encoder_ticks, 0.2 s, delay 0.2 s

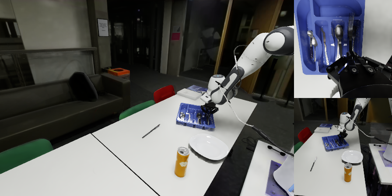R joints -20 24 -8 -130 -15 164 -128, 501 -277 76, 8 -20 -98, -91 -42 1, 12. Camera 190 782 638, 61 -68 -40, -74 -68 3
1816,2324,1963,564,1876,3912,596,12

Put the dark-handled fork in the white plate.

1793,2285,1982,534,1889,3889,568,0
